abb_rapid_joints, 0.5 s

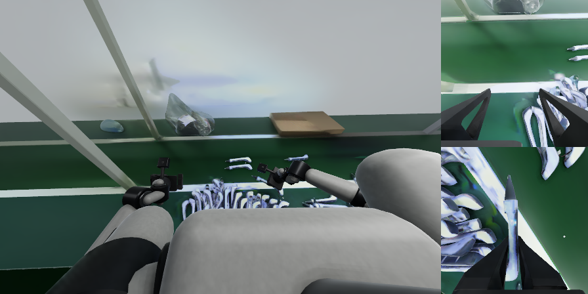R joints -3 62 -35 -125 6 56 -26, 398 -212 72, 21 16 -97, 84 -54 9, 17. L joints 48 52 33 -149 61 46 20, 381 293 165, 70 1 -71, 1 -100 -1, 89. Torso joints 709. Base. Camera 65 58 701, 70 0 -71, -1 -100 -1
T_ROB_R: MoveAbsJ [-3.2,61.9,-35.0,-125.3,6.0,55.7,-25.7], vmax, fine, tool0;
T_ROB_R: g_MoveTo 16.8;
T_ROB_L: MoveAbsJ [48.1,51.7,32.8,-149.1,61.1,46.1,19.7], vmax, fine, tool0;
T_ROB_L: g_MoveTo 89.2;
Set_torso [709.2];
Set_base [0.0,0.0,0.0];

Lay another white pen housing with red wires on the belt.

T_ROB_R: MoveAbsJ [-13.1,52.9,-46.2,-117.4,-8.2,50.8,-35.3], vmax, fine, tool0;
T_ROB_R: g_MoveTo 12.0;
Set_base [-0.3,-0.2,0.0];
